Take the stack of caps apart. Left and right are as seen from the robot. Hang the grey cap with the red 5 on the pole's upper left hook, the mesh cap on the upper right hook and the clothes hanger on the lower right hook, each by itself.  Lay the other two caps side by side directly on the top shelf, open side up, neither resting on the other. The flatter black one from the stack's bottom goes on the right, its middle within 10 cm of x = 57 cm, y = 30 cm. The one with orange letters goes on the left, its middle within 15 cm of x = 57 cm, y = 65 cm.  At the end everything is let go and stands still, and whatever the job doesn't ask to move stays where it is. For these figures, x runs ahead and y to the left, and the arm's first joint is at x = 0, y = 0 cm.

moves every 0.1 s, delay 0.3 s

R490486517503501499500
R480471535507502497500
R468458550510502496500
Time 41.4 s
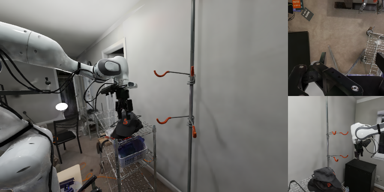C509 R473557386504597477435520573088e378482326

R459449557511503496500
R459453550510503497500
R463460542508503497500
R468467536507503498500
R476476526505503499500
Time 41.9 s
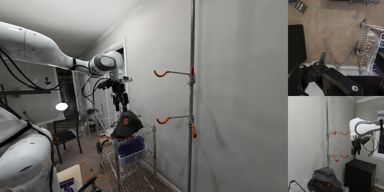C509 R464546402508599487436515575088e376483325

R476478527505503500500
R475478530505503500500
R472477535505503499500
R476480530504502499500
R476482532504502499500
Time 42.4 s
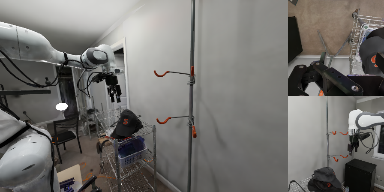C509 R455537414513599494438512577088e374484324

R476483535504502499500
R475482540505502499500
R479485536505502499500
R479486538506502499500
R479486541506502499500
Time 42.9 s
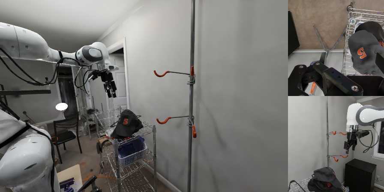C509 R446531425517599499439511579088e373484325

R476486545507502499500
R480488539506502499500
R477488539506502500500
R475488539507502500500
R471487543508502500500
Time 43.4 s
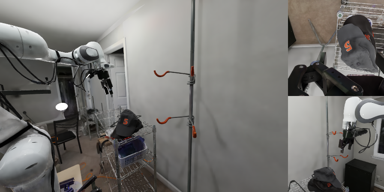C509 R438526438521598505440509580088e374483328

R475488536507501501500
R473488536507501501500
R471488536507501502500
R467487539508501502500
R472489534506501502500
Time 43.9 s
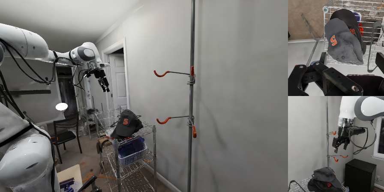C509 R429523449523597511441505581088e375482331

R470489533507501503500
R468488533507501503500
R464488535508501504500
R468489530506500503500
R470490527506500504500
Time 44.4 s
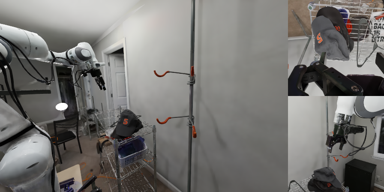C509 R420520459523596517441500581088e376482333

R474490523505500504500
R477491521505501504500
R479492519505501504500
R481493517504501504500
R484494514503500504500
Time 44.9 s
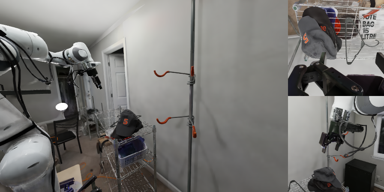C509 R409517468522595524441493580088e377481335

R486494513503500503500
R487494512503500503500
R487495512503501503500
R487495511503501503500
R489495510503500503500
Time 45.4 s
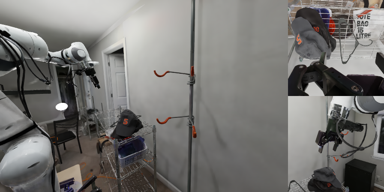C509 R404516471521594527441490580088e378481337

R492496508502500503500
R494496507502500503500
R495497506501501503500
R495497506501501503500
R495497505501501503500
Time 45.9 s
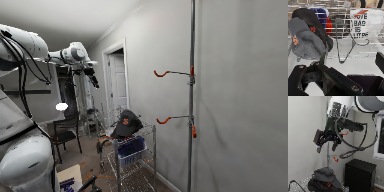C509 R402516472520594528441489580088e378481337

R496497504
R497498503
R498499501
hold
hold
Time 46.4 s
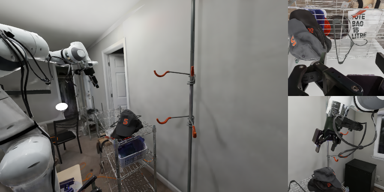C509 R401515474518594529442487580088e379481338

hold
R501500498
R501500498
R501500498
R501500498
R501500498
R501500498
R501500498
R501500498
R501500498
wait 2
R506509509497496501500
R511519519495492502500
R516528530492489503500
R516525530493489502500
R518527534492488503500
R518527535493487503500
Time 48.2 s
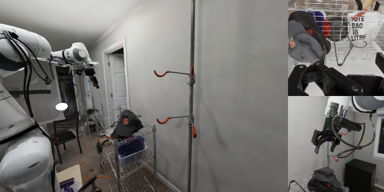C509 R402518476515595526439488579088e383481342

R518530537492486503500
R515524531494489502500
R514526532494488503500
R514527533494488503500
R515531535494486503500
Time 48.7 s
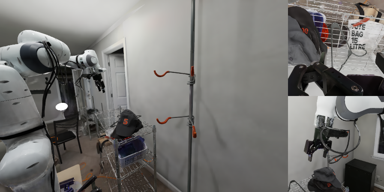C509 R408529486508598519431492572088e395481354

R511526531496488502500
R510529533496488502500
R510531534496488502500
R510534536496487501500
R507529531496489501500
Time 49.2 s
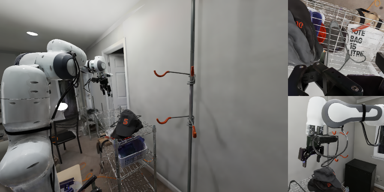C509 R414539495502599513425492565088e407485366

R508533531497489501500
R509535532497489500500
R511539534497489499500
R508533529497490499500
R507535530497490499487
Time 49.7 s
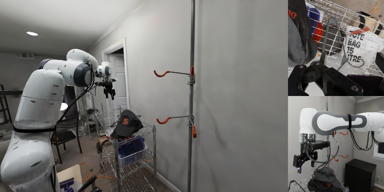C509 R418549503497600509419492557088e415492377

R507537531497490498487
R508540533497490497489
R505533528498491497500
R505536528498491497483
R506538529498491497483
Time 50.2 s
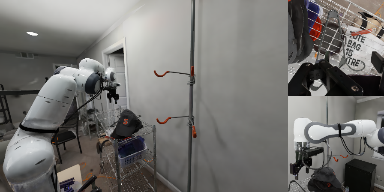C509 R422561512496600505414494551075e420501388

R508542530498491496486
R505534525499492496500
R503538525499493496491
R502540526499493496491
R503542527499493495494
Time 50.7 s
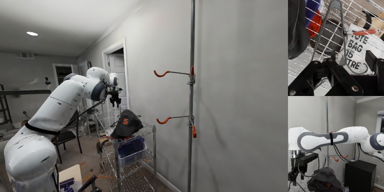C509 R425574519496600503411495545058e421510397

R501537524500494496500
R500536522500495496500
R499532520501495496500
R500529519501495496500
R499526519501495496500
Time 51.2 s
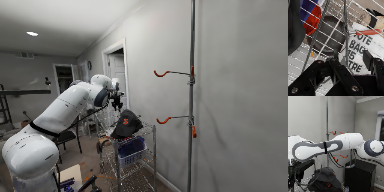C509 R427585524497600501410497542049e421519403

R498523518502496496500
R498521517502496496500
R498519515502496496500
R498517515502496495500
R498517516502496495500
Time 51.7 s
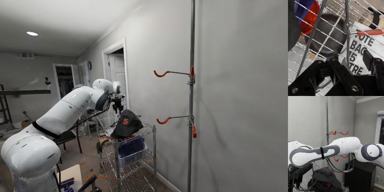C509 R427592527497600500409497542049e421525407

R497517516502496495500
R497516515502496496500
R497513513502495496500
R498511511502495496500
R498509510502496495500
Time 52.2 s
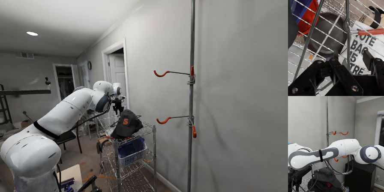C509 R428596528497600499409497542049e420528409

R497508510502496495500
R497508510502496495500
R496507509502496496500
R497506507501497498500
R500503504
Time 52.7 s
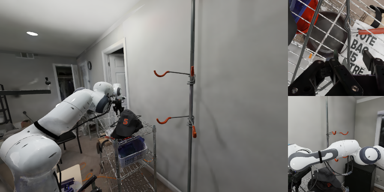C509 R428597529499600500409499541049e420529410

R502501502
R503499500
R502499499
R500499498
R499499498
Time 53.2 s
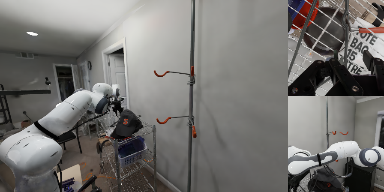C509 R427599532501600501407500538049e418531411

R499500497
R499500497
R499500497
R499500497
R499500497
R499500497
R499500497
R498500498
R498500498
R498499498
R498499498
R499499498
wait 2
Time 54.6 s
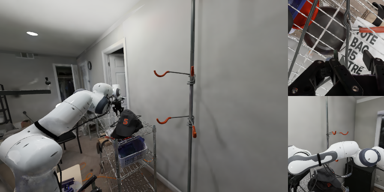C509 R427599531501600501407500538049e418531411

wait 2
R499509499
R499518499
R499519499
R500521502
R500520504
R500519506503502500500
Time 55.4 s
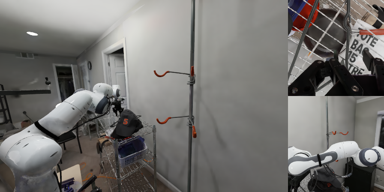C509 R427602530500600499407500537049e419531410

R501515506503502500500
R501513507503502499500
R501512507503502499500
R501511508503502499500
R501511508503502499500
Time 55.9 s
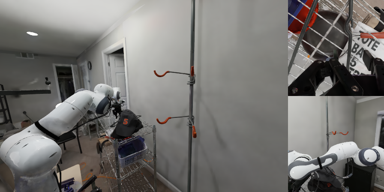C509 R426608529499600499407500537049e420531410

R502512508503503499500
R503513508503503499500
R503511508503503499500
R503508509503502499500
R502506509503502499500
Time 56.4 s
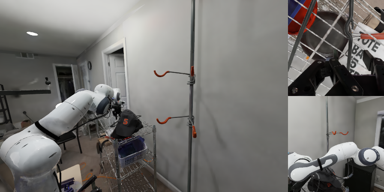C509 R426611529499600499407500537049e421531410

R502505510503502499500
R502505510503502499500
R502505510503502499500
R501505508502502499500
R500504506
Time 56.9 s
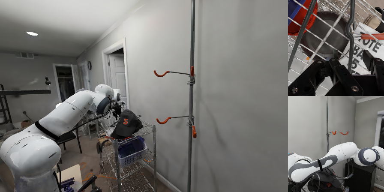C509 R426611529499600499407500537049e421531410

R499502505
R499500504
R500499503
R501499502
hold
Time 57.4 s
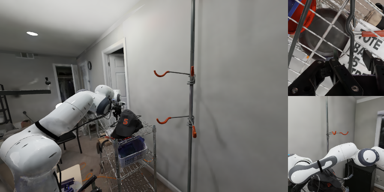C509 R426613530500600501408500539049e421532410

hold
hold
hold
hold
R500499498
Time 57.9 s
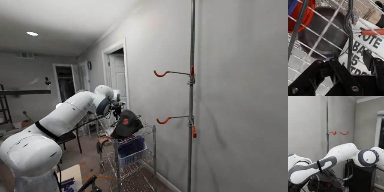C509 R427613531500600502408499539049e420533411

R500499498
R500499498
R500499498
hold
R500500499500499500460
R500500499500499500460
R500500499500499500460
R500500499500499500465
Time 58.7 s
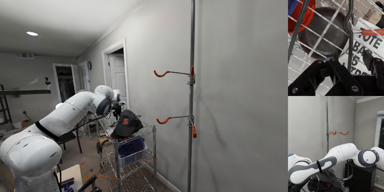C509 R427613531500600501408500539046e420533411

R501501498500499500474
R501501498500499500484
R501501498500499500493
R501501498500499500494
R501501498500500500494
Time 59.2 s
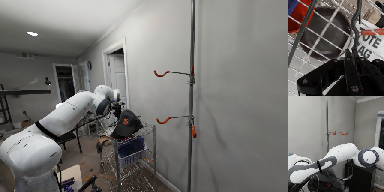C509 R426612531500600501408499539007e420533411

R501501498
R501501498
R501501498
R501501498
R501501499
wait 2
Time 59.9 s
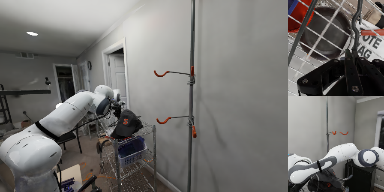C509 R427612531500600501408499539007e420533411

hold
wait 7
R494482496
R489464493
R483446488
R479431485
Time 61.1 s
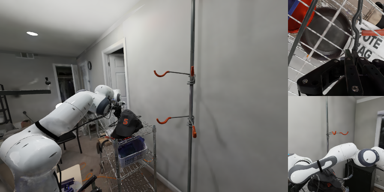C509 R427612531500600501408500538007e420531410

R475425479
R473425476
R472428474
R472431474498502501494
R479451480498502502494
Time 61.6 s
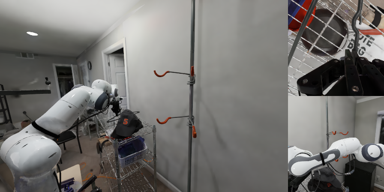C509 R421593528501600503407500537007e419522406

R486469485498502502494
R492485491498502502494
R495493494498502503494
R495494496499502503494
R495492497499502503494
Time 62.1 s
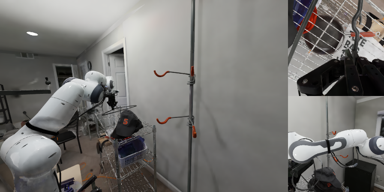C509 R415578522503600502407502537007e416513401

R496491498
R497491499
R498492501
R499495502
R499498502
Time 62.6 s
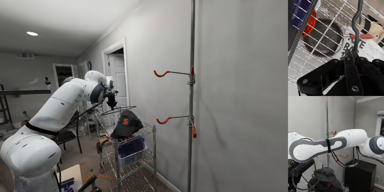C509 R414578521500600501408500538007e416512400

R498501502
R498502502
R499502502
R500502502
R501502502
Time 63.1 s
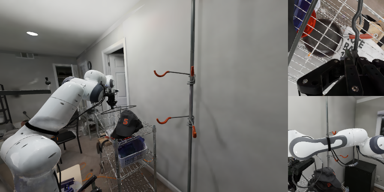C509 R414576521500600501408500539007e416512400

R502502502
R501502502
R501502502
hold
hold
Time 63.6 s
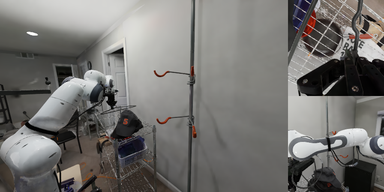C509 R414576521500600501408500539007e415512400

hold
hold
hold
hold
R500478488503501501494
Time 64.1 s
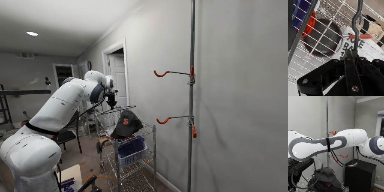C509 R414576522500600501408499539007e416511399

R500457476506503503494
R501441460509506504494
R503434444510508503494
R507447436507510501494
R509464433505510500494
R510480436503511499494
R509494450502509499494
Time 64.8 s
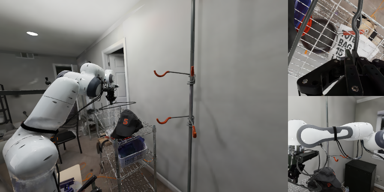C509 R414556514493599510411489543007e416500388

R513499451502510499494
R515500452503510500494
R518498449503512501494
R518499455503509500494
R521500453503509500494
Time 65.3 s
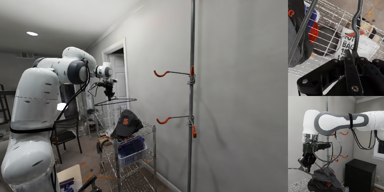C509 R417548498492599513417486553007e410487369

R523503452503510501494
R526505449503511502494
R523506457503509501494
R524507456504509501494
R524508455505510502494
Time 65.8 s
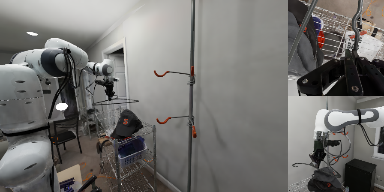C509 R423544484488598515425481564007e402482357

R527509452505510504494
R524510458504509502494
R525511458505509503494
R525513457505509504494
R527513453506510505494
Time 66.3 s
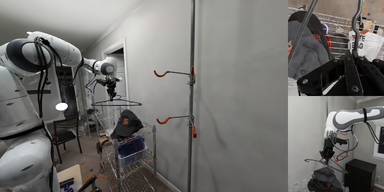C509 R431543470483597520435474571007e394480347

R525513459505508503494
R525514458506508504494
R524516458506508505494
R526517454507508506494
R522516460506507504494
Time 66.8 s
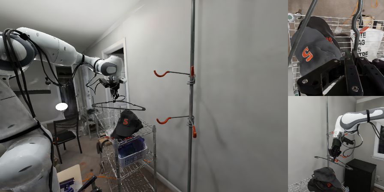C509 R439544459478594526444466575007e388480340

R522517460506507505494
R522518459507507505494
R524519456508507506494
R521518461507506505494
R521519461508506505494
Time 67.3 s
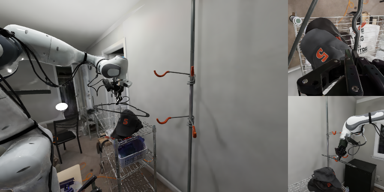C509 R449546446473589536455455577007e385480335

R521519461509506505494
R523521458510506505494
R518519463508505504494
R519520463509505504494
R519521464510506504494
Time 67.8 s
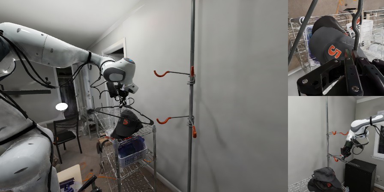C509 R459550434469582547464444574007e384480331

R522522461512506504494
R518520466510505503494
R519522466510506503494
R521523467510506502494
R524526465512506502494
